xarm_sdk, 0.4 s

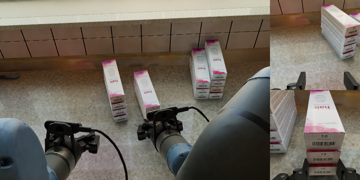R 608 -40 26, 81 19 -56, 22 -97 0, 45. L 526 173 104, 82 -13 -56, -16 -99 0, 65. Camera 5 -3 897, 65 2 -76, -2 -100 -4
right.set_servo_cartesian([608.2, -39.9, 25.9, -179.5, -55.9, 12.6])
right.set_gripper_position(439)
left.set_servo_cartesian([525.9, 172.9, 103.7, 179.8, -55.9, -8.9])
left.set_gripper_position(631)

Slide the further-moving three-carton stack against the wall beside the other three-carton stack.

right.set_servo_cartesian([623.6, -63.1, 26.9, -179.5, -55.9, 9.4])
right.set_gripper_position(337)
left.set_servo_cartesian([525.7, 172.8, 103.7, 179.7, -55.8, -8.9])
left.set_gripper_position(636)
